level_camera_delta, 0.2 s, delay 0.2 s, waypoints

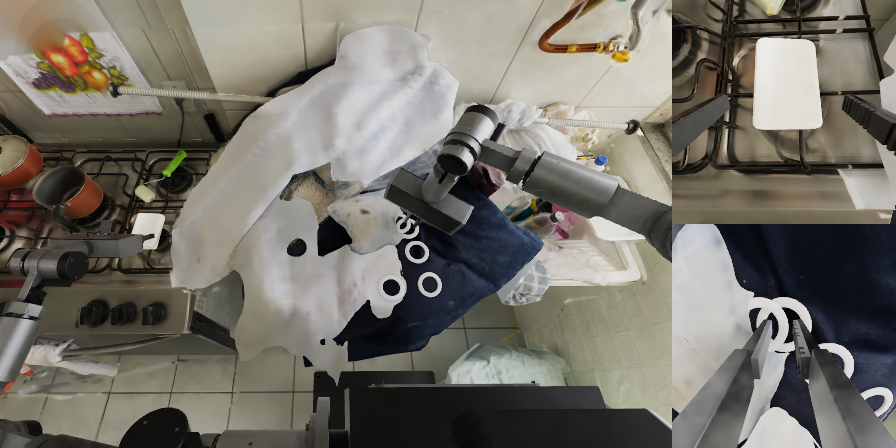R 181 676 365, 2 98 19, 85 9 -52, 18. L -560 793 382, -2 82 57, 100 3 0, 92. Camera 893, 0 88 47, 100 0 0

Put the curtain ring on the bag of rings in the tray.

R499505500500501498498 L499501500501500500501
